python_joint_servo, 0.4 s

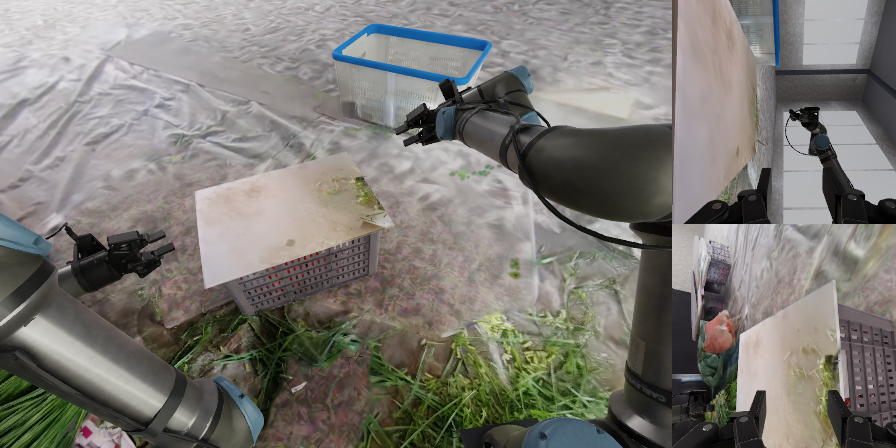R joints -94 -128 -75 -55 148 1, 759 -258 430, 19 83 -52, 13 -55 -83, 53. L joints -37 -117 -103 -138 29 88, 515 375 390, 43 -91 0, 0 0 100, 45. Camera 15 7 966, 64 -5 -76, -13 -99 -4
right.servo_j([-1.634, -2.236, -1.301, -0.965, 2.588, 0.011])
right.gripper.move(0.053)
left.servo_j([-0.641, -2.040, -1.793, -2.415, 0.512, 1.540])
left.gripper.move(0.045)

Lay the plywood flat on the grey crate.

left.servo_j([-0.636, -2.026, -1.799, -2.422, 0.517, 1.540])
left.gripper.move(0.044)
